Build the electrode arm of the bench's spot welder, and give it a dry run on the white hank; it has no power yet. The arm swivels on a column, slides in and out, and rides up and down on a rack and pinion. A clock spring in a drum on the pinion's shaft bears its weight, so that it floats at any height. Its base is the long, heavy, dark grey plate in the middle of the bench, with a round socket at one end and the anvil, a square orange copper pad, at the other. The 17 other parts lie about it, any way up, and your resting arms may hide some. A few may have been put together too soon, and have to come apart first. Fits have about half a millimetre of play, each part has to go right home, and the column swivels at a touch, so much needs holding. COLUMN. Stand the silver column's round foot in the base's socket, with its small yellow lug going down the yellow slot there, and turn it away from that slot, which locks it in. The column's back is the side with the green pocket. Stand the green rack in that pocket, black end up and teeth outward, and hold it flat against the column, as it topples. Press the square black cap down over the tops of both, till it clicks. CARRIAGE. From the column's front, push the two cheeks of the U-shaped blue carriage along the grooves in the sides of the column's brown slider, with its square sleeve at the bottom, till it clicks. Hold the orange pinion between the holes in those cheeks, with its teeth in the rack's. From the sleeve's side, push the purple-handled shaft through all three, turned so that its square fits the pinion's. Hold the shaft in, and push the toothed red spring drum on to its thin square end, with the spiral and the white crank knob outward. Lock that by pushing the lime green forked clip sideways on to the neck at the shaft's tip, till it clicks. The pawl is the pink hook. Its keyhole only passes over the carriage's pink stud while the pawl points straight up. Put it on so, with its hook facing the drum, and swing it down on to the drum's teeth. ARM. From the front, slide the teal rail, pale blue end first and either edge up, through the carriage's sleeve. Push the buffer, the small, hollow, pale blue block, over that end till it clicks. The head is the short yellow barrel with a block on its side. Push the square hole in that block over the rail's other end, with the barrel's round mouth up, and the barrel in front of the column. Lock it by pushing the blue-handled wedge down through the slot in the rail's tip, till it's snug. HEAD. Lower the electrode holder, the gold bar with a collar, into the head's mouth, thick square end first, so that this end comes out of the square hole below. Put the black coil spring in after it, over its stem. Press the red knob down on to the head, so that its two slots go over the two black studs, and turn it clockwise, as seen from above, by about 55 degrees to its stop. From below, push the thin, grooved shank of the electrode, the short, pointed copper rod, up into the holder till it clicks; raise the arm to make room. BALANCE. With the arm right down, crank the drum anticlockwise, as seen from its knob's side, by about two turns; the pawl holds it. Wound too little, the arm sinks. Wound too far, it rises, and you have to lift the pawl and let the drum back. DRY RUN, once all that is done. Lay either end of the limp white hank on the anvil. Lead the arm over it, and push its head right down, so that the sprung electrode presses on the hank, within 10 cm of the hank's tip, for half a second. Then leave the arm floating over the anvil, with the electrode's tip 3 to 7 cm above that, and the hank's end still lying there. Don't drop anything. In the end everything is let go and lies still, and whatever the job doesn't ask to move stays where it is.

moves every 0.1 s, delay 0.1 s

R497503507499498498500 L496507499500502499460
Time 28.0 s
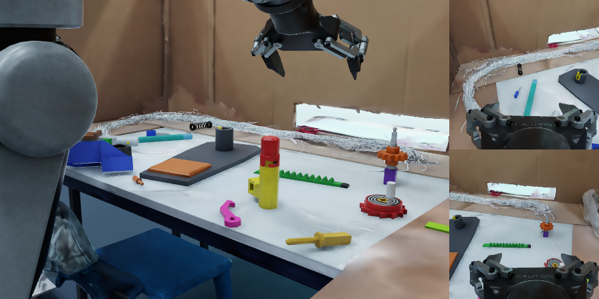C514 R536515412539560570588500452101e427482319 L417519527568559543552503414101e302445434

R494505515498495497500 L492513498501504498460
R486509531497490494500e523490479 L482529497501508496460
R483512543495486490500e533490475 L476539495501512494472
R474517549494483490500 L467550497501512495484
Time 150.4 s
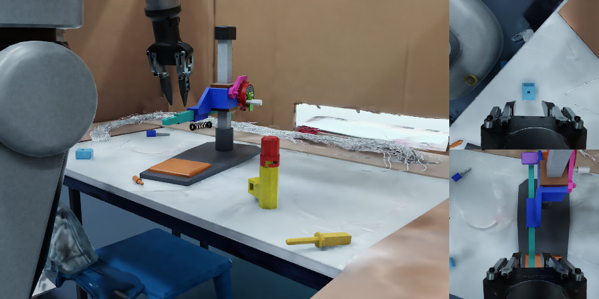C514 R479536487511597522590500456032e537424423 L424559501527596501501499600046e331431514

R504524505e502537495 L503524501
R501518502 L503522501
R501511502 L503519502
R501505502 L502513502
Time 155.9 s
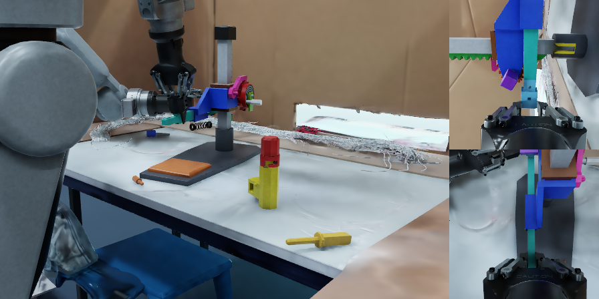C514 R480545489511597521590500456012e538441419 L506543539599500486500600499027e378476519

L496500490
L496500490
L496501489
L496501490
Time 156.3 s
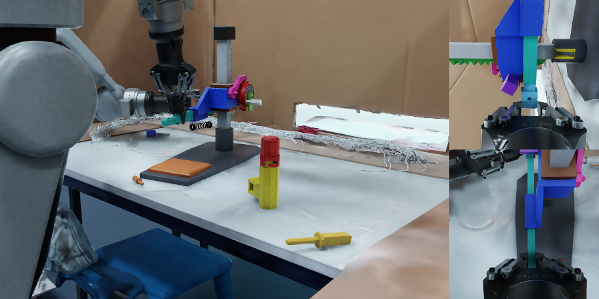C514 R480545488511597521590499456012e538441419 L505543537599500487500600500027e376476519

L497502490
L497502491
L498502492
L498502493
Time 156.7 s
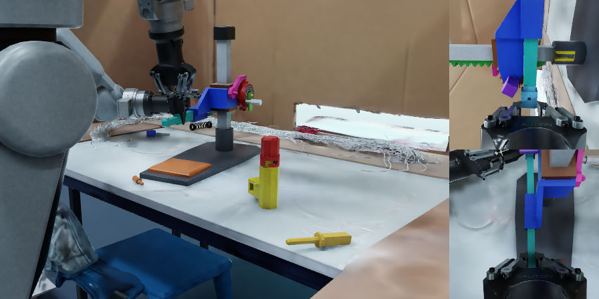C514 R480545488511597521590499456012e538441419 L504542536599500487500600500027e375476519

L499502494
L499502494
L499502494
L499502494
L499502494
L499502494
L499502494
L499502494
L499502494
L499502494
L499502494
L499502494
L499502494
L499502494
L499501496
L500501498
L501501501
L501500503
hold
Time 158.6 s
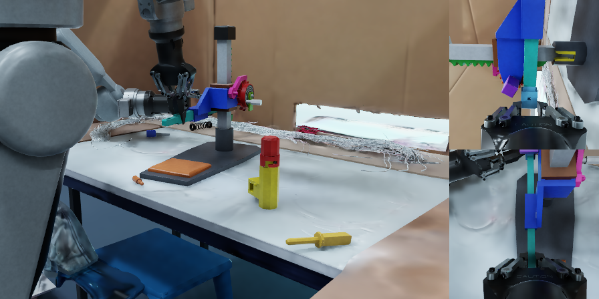C514 R480545489511597521590500456012e538441419 L505543537599500486500600499027e376476519

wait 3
L499500500
L499500498
L498500497
L497500495
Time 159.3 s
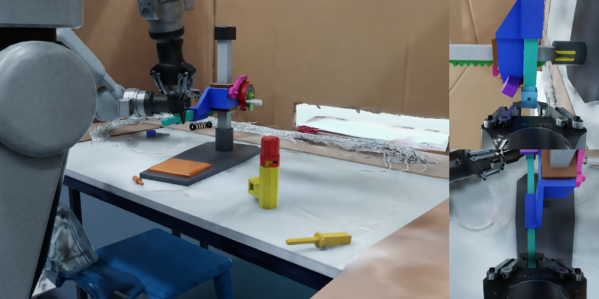C514 R480545489511597521590500456012e538441419 L505543537599500486500600500027e376476520

L497500493
L496500492500501500490
L496501491
L496502489
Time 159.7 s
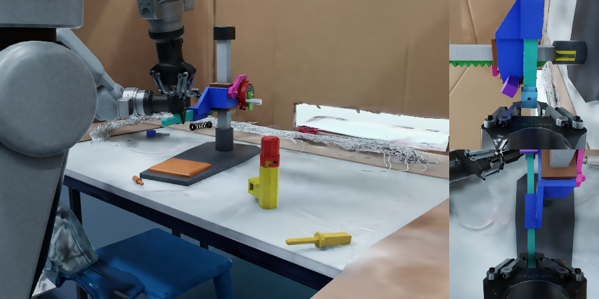C514 R480545488511597521590500456012e538441419 L505542536599500487500600501027e375475520

L496502490
L496503490
L497503492
L498503494
L498503493
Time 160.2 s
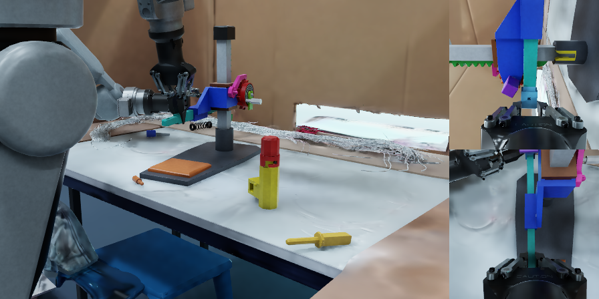C514 R480545488511597521590499456012e538441419 L504542536599500487500600501027e375475520

L498503493
L498503493
L498503493
L498503493
L498503493
L498502493
L498502493
L498503493
L498502493
L498502493
L498502493
L498502493
L499502496
L500501498
L500501500
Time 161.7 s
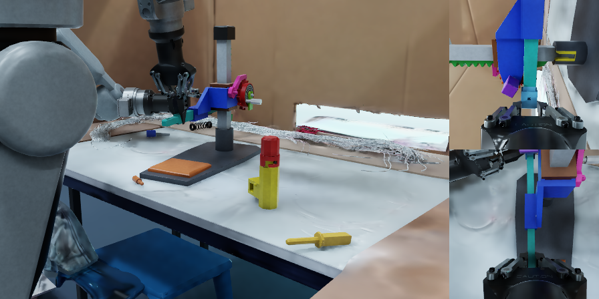C514 R480545488511597521590500456012e538441419 L505542536599500486500600501027e375475520

L501500502
L501499502
L500498502
L500498502
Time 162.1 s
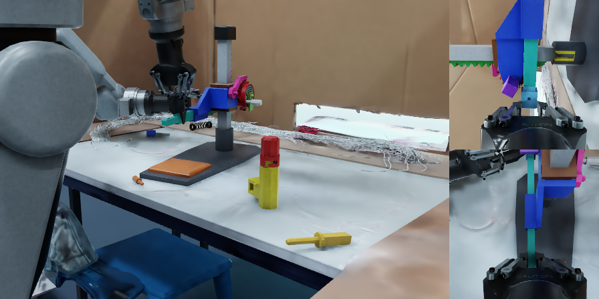C514 R480545489511597521590500456012e538441419 L505542536599501485499600500027e376475520

L500498501
L500498501
L500498502
L500498501
L500498501
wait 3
L499499500
L499500498
L498500496
L497501494
L497501492
L497502490
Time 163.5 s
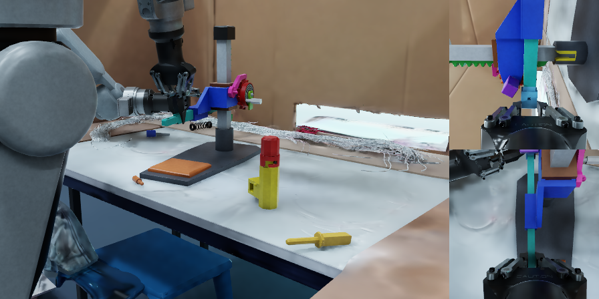C514 R480545488511597521590499456012e538441419 L505542536599500486500600501027e375475520

L496503489
L496504488
L496505488498503501490
L496505488498503501490
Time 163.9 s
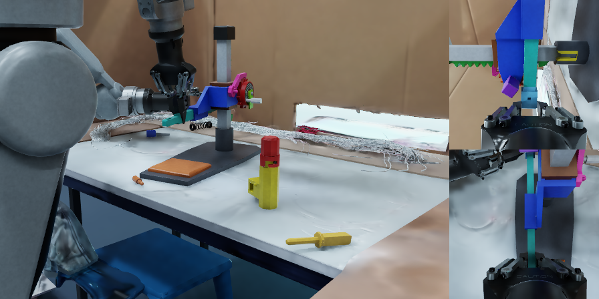C514 R480545488511597521590499456012e538441419 L504541536599500487500600502027e375475520

L498505491498503501490
L499505494
L499505493
L499505493
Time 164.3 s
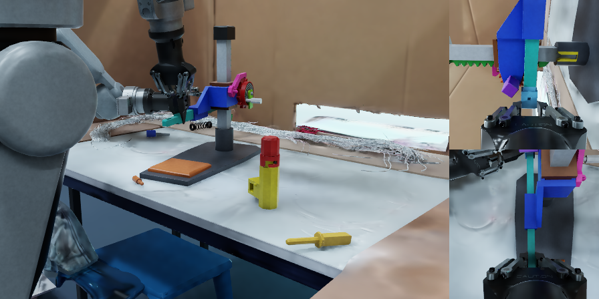C514 R480545488511597521590499456012e538441419 L504541536599500486500600500027e375475520

L499504493
L499504493
L499504493
L499504493
L499504493
L499504493
L499504493
L499504493
L499504493
L499504493
L499504493
L500503496
L500502498
L501501500
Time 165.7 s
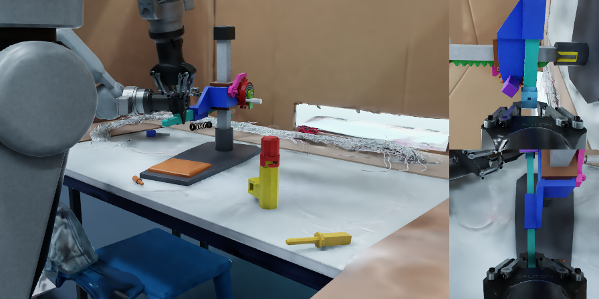C514 R480545488511597521590499456012e538441419 L504541536599500485500600500027e375475520

L501500502
L501500502
hold
hold
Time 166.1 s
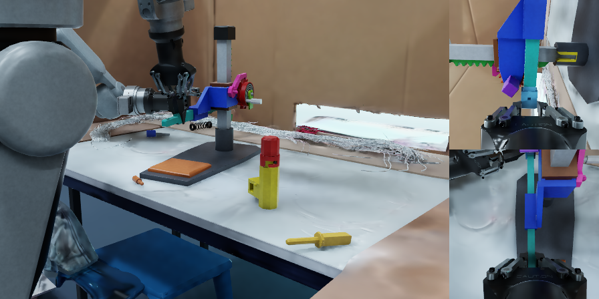C514 R480545488511597521590500456012e538441419 L505542536599501484499600500027e376475520

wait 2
L501501501500499500490
L501503501500498499490
L501504501
L502505500
L501504498
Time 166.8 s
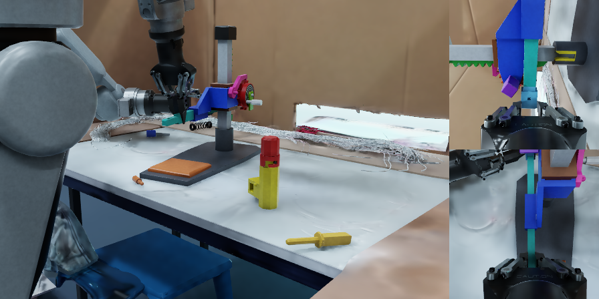C514 R480545489511597521590500456012e538441419 L505543537599500485500600500027e376476520

L500503496
L499503493
L498504491
L498505488
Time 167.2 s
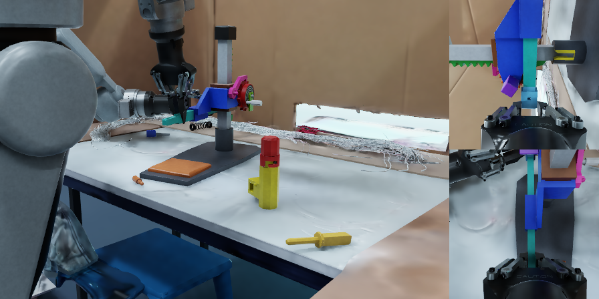C514 R480545489511597521590500456012e538441419 L505543537599499487501600501027e376476519

L498505486
L497506484
L497507482
L497507483498502501490
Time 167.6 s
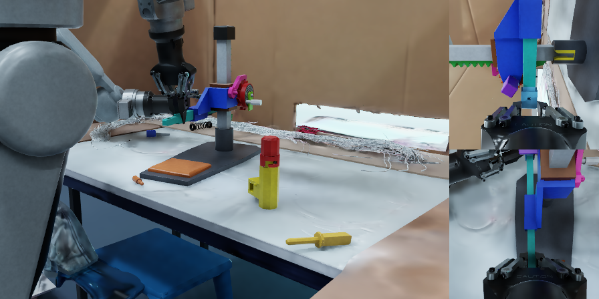C514 R480545488511597521590499456012e538441419 L504542537599499488501600501027e375476519

L498507483498502502490
L498506486498503502490
L499505488498503501490
L499504490498503501490
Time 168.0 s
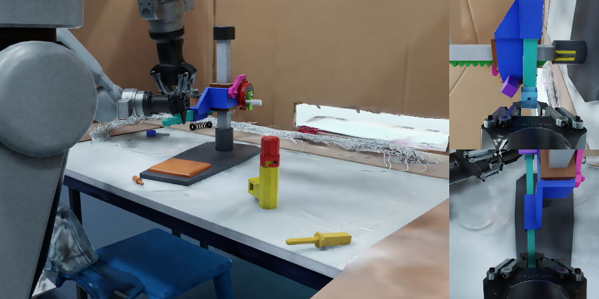C514 R480545488511597521590499456012e538441419 L504542537599500489501600501027e375476519

L499504492499503501490
L499504492
L499504492
L499504492
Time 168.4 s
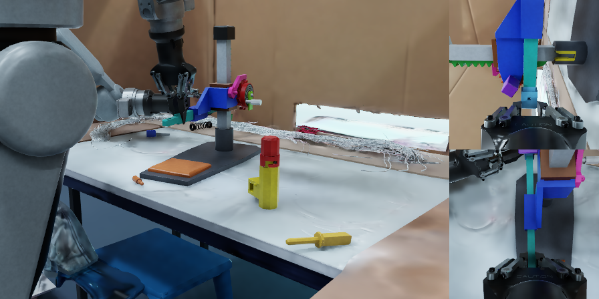C514 R480545488511597521590499456012e538441419 L504542537599500487500600501027e375475520

L499504492
L499504492
L499504492
L499504492
L499504492
L499504492
L499504492
L499504492
L499504492
L499504492
R501499501 L499505491
R502499502 L499506490
R503498503 L500506490
R504497504 L500507489
R505497505 L499507488
R506497506 L500507487
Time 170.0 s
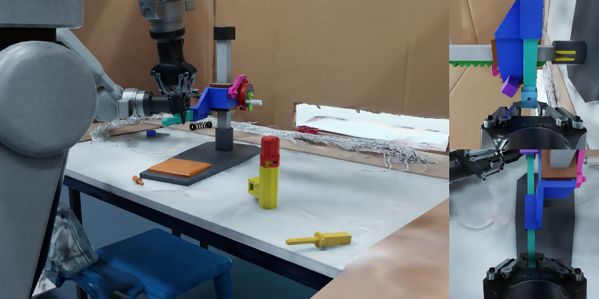C514 R480545489510597520590500457012e538441419 L504542537599500488500600501027e375476519

R506496508 L500507487
R507495508 L500508486
R508495509 L500507486
R509495510 L499507486
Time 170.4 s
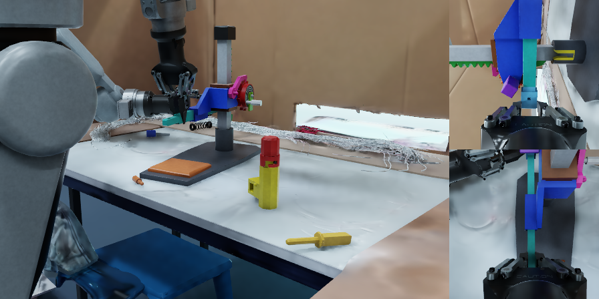C514 R480545489510598519590500457012e538441419 L504542537599499488501600501027e375476519

R508495510e500503499 L499507486
R508495510e500503499 L500507486
R508495510502501498490 L500507486
R508495510502501498490 L499507486498502501490
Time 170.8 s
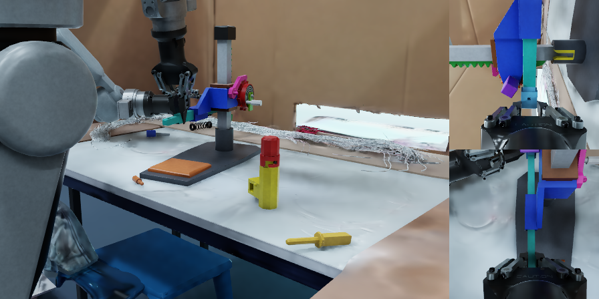C514 R480545489509598519590500457012e538441419 L505542537599499488501600501027e375476519

R508495510502501498490 L499507486498502501490
R508495510502501498490 L500507486498502501490
R508495510502502499490 L500507486498502501490
R508495510503502499490 L500507486498502501490
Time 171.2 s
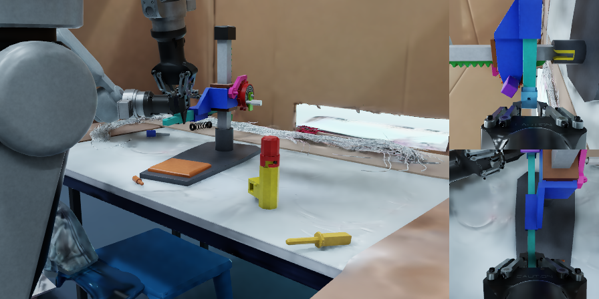C514 R480545489510598518590499457012e538441419 L504543537599499488501600501027e375476519

R508495510503501499490 L499507486499502501490
R508495510503501498490 L499507486499503501490
R508495510502501498490 L499507485498503501490
R508495510502501498490 L499507486498503501490
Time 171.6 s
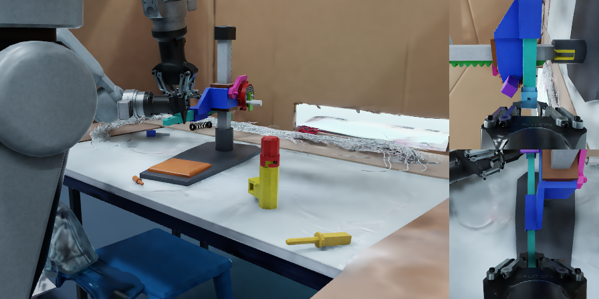C514 R480545489509598519590499457012e538441419 L505542537599499489501600501027e376476519

R508495510503501498490 L499507486499502501490
R508495510503501499490 L499507486
R508495510503502499490 L499507486498503502490
R508495509502501498490 L499507486498503502490
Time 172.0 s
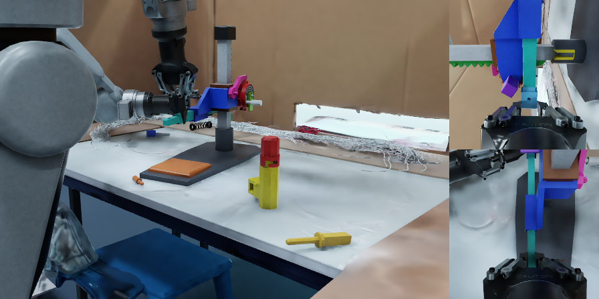C514 R480545489509598519590500457012e538441419 L505543537599499489501600501027e376476519

R508495509502501498490 L499507486499503501490
R508495510502501498490 L499507486
R508495510503501498490 L499507486
R508495510503502498490 L499507486
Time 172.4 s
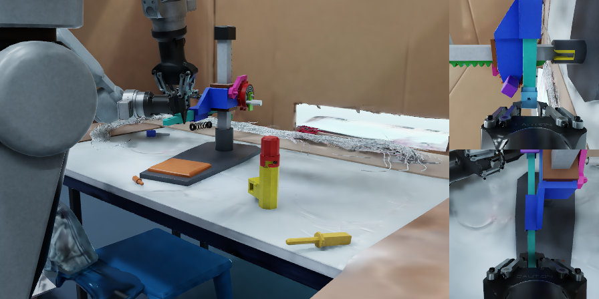C514 R480545489510598518590499457012e538441419 L505543537599499488501600501027e376476519

R508495509503502499490 L500507486
R508495509502501499490 L499507486499502501490
R508495509502501498490 L499507486499502501490
R508495509502501498490 L499507486498502502490
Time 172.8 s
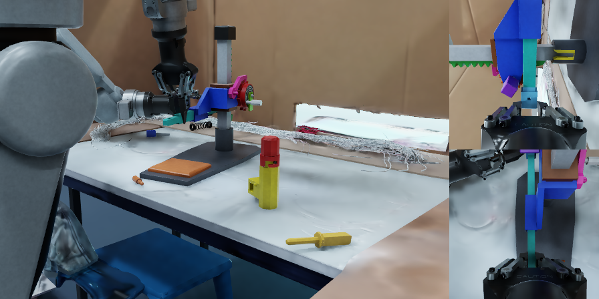C514 R480545489509598519590499457012e538441419 L505543537599499489501600501027e376476519

R508495510503501498490 L500507486498503502490
R507495510503502499490 L500506486499503501490
R508495510503502499490 L500507486499503501490
R508495509502501498490 L499507486
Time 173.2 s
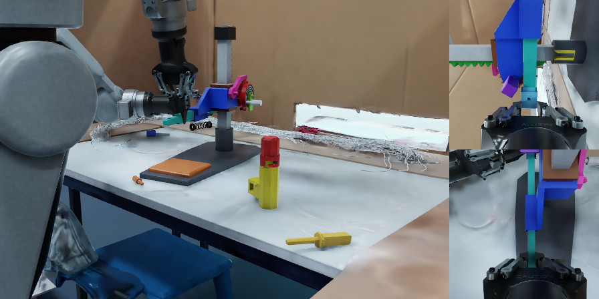C514 R480545489509598519590499457012e538441419 L505543537599499489501600501027e375476519

R508495509502501498490 L499507486499502501490
R508495509502501498490 L499507486499502501490
R508495509502501499490 L499507486499503501490
R508495509503501499490 L499507486498503501490
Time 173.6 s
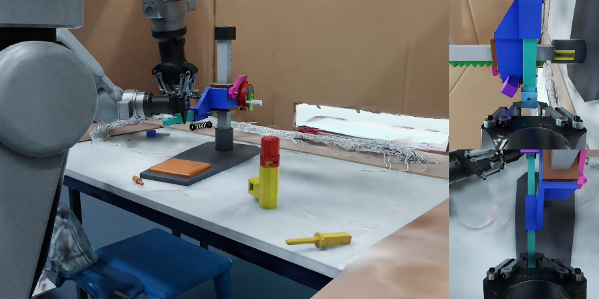C514 R481545489510598518590499457012e538441419 L505543537599499489501600501027e375476519

R507495509503502499490 L500507486498503502490
R507495509502502498490 L500507486499503502490
R507495509502501498490 L499506486
R507495509 L499507486
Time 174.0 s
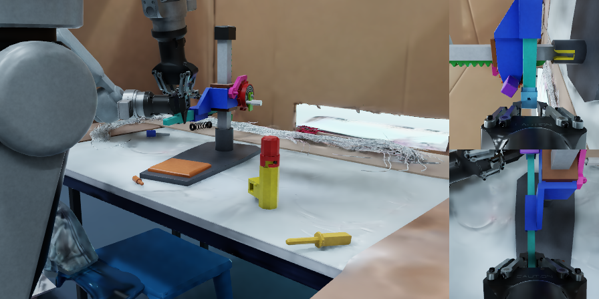C514 R481545489510598519590499457012e538441419 L505543537599499488501600501027e376476519

R508495509 L499507486
R508495509502501499490 L499507486
R507495509502501499490 L500507486499503501490
R507495509502502499490 L501506485499504501490
R507495509502502498490 L501507485499505501490
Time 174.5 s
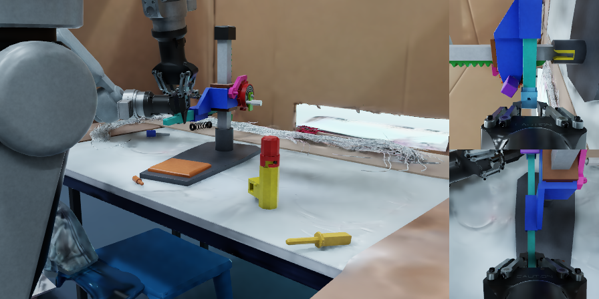C514 R481545489509598519590499457012e538441419 L505543537599499488501600501027e376476519

R508495509503501498490 L502507485499505501490
R508495509503501499490 L502507486499504501490
R506496507 L503506486499504502490
R506496506 L502506485499504502490
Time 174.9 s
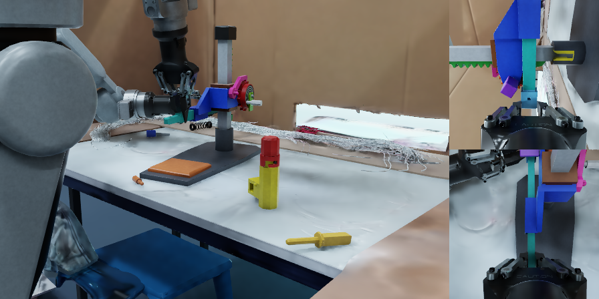C514 R481545490510598520590500457012e538441419 L505543536599499485501600500027e377476519

R506496505 L501506485499504501490
R505496505 L501506486499503501490
R505497505 L501506487
R505497505 L501506487
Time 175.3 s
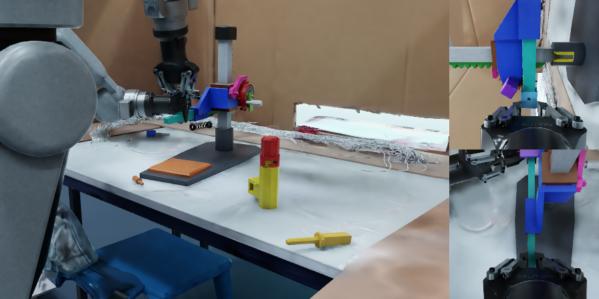C514 R481545490510598520590500457012e538441419 L505543536599499484501600500027e378476519

R505496505 L501506487
R505496505 L501506487
R505497505 L501506487
R505497505 L501506487
R505496505 L501506487
R505496505 L501506487
R505497505 L501506487
R505497505 L501506487
R504498503 L501504491
R502499502 L500503495499501501490
R501500500 L500502498
R500501498 L499501501500499501490
R500501498
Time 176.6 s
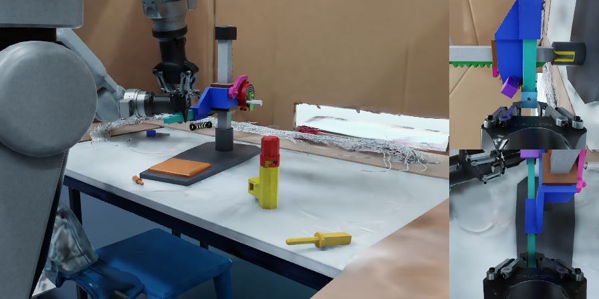C514 R481545490510597521590500456012e538442419 L505543536599499484501600500027e377476519

R500501498
R500501498
R500500498
R501500498
R500500498
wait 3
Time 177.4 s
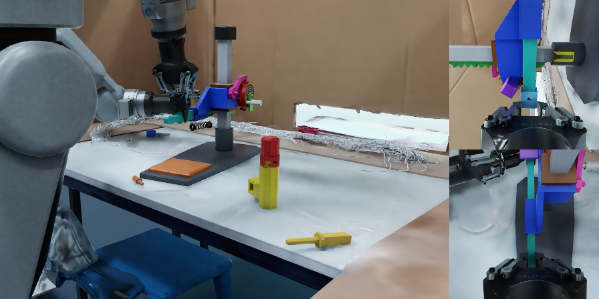C514 R481545490511597521590500456012e538442419 L505543536599500485500600500027e377476519

L500500500500500500514
L500500500500500500513
L500500500500500500511
hold
hold
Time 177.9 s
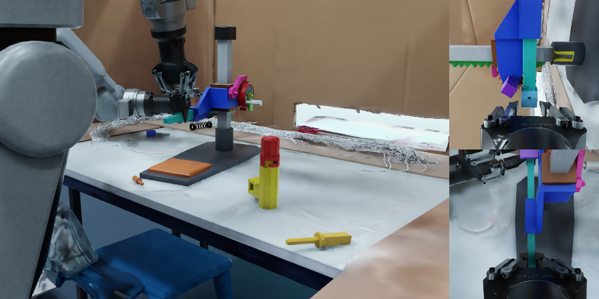C514 R481545490511597521590499456012e538442419 L505543536599500485500600500038e377476519

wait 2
R499501496
R497501493
R495501490
R495501488
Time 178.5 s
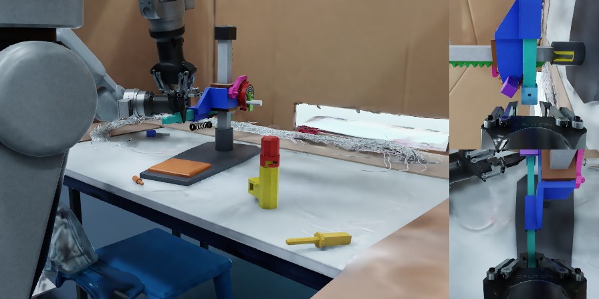C514 R480545488511597521590500456012e538442418 L505543536599500485500600500038e377476519

R494501487
R494501488
R495501489
R496501490
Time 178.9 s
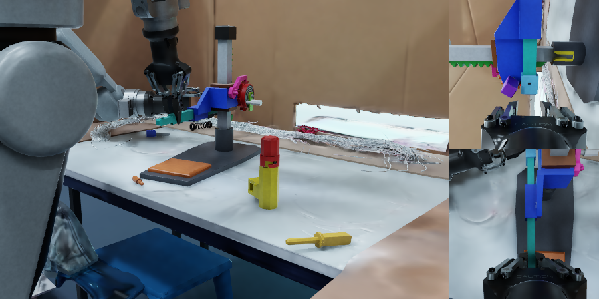C514 R478544484511597521590500456012e538442417 L505543536599500485500600500038e377476519

R498501494
R500501498
hold
hold
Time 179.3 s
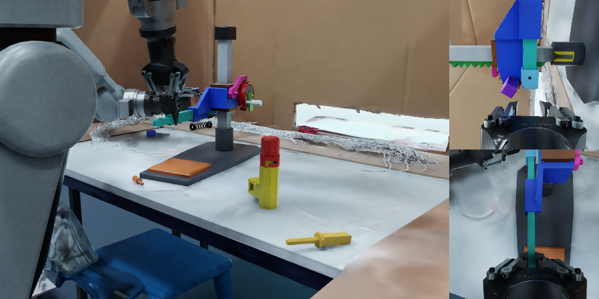C514 R477544482511597521590500456012e539443417 L505543536599500485500600500038e377476519

R500501499499500499514
R500501499499500499513
R500501500500500500510
hold
hold
